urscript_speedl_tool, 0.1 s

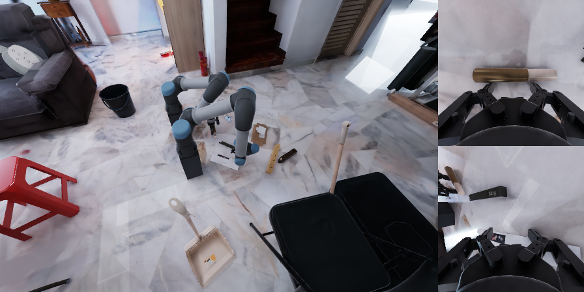R 125 1197 837, -47 82 32, 68 57 -46, 85. L -98 1212 1171, 0 100 0, 14 0 -99, 85. Camera 1227, -1 78 62, 100 2 0

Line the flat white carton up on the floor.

speedl(in_tool([-0.050, 0.022, -0.016, -0.03, 0.17, 0.22]), a=5) # right
rq_move(0) # right
speedl(in_tool([0.056, -0.010, -0.002, 0.00, 0.00, 0.00]), a=5) # left
rq_move(0) # left
